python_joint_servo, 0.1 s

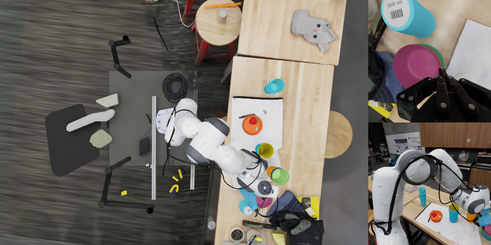R joints -24 11 -17 -132 -5 155 -65, 432 -384 79, 8 -21 -97, -49 84 -22, 3. Camera 54 -4 2015, -2 0 -100, 100 0 -2
arm.servo_j([-0.412, 0.193, -0.291, -2.304, -0.092, 2.714, -1.134])
arm.gripper.move(0.003)

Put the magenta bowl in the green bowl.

arm.servo_j([-0.429, 0.185, -0.274, -2.318, -0.046, 2.731, -1.181])
arm.gripper.move(0.000)
